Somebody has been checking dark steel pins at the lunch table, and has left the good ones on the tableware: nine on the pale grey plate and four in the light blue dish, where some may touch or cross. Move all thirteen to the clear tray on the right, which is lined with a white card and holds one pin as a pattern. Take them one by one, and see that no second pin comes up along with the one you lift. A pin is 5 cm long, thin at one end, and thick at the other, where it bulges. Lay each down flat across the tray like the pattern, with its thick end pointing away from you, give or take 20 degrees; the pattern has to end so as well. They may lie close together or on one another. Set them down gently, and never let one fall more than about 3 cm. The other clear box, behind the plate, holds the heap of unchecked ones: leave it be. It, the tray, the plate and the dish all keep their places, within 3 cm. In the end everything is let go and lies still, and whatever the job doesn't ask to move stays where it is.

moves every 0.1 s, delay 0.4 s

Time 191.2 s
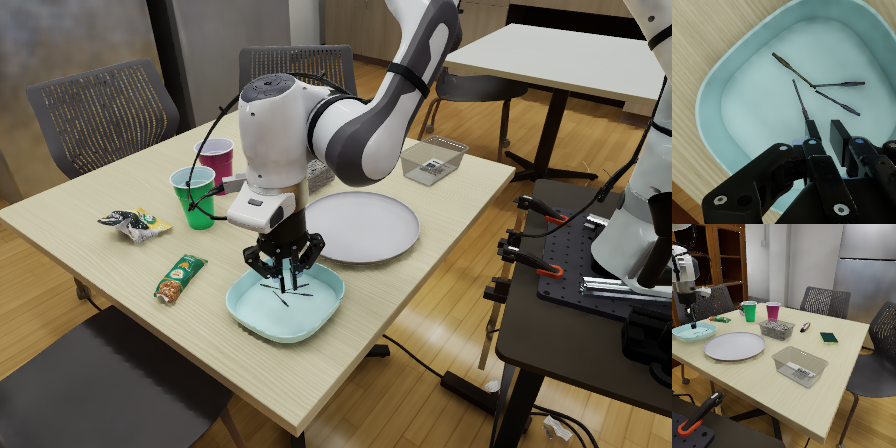C535 R479638393500600502592499539016e567504430

R495507499498491499500
R495508499498494499500
R495505498498496500500
R495505498498497500500
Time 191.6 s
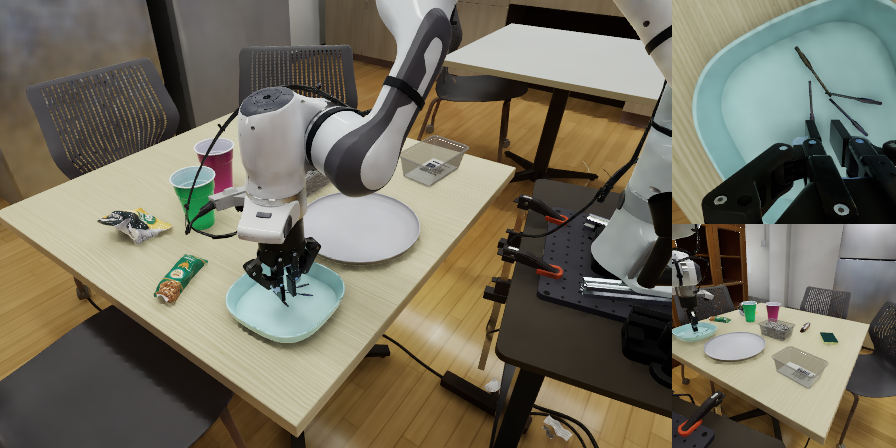C535 R478642393500600502583499556016e565507431

R495505499498497500500
R495503499498498500500
R495502499
R495501500
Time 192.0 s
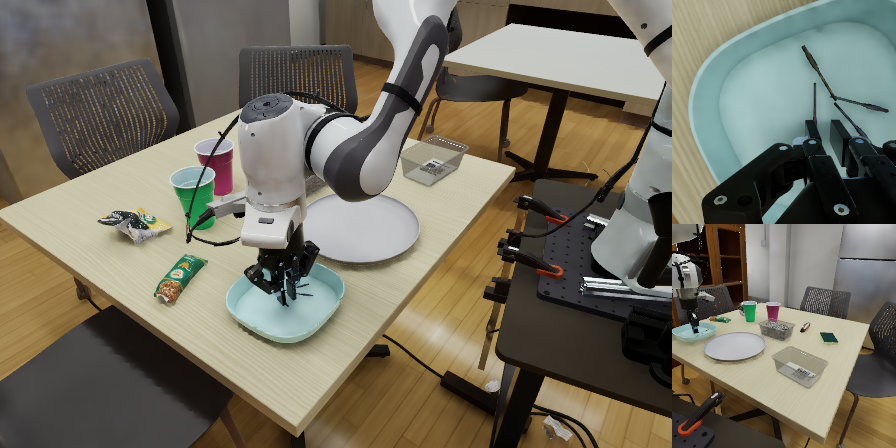C535 R478644393500600502580499561016e565509432

R495500500
R495500500
R496500500
R498500499
